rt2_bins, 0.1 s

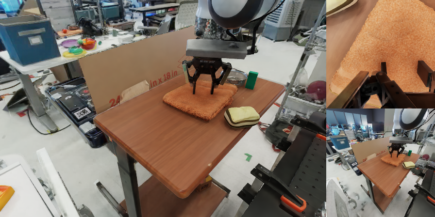R 598 36 40, 1 0 -100, 77 64 1, 50. Camera 287 476 343, 61 -54 -58, -66 -75 -1

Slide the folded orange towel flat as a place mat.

0 130 120 139 128 128 128 108
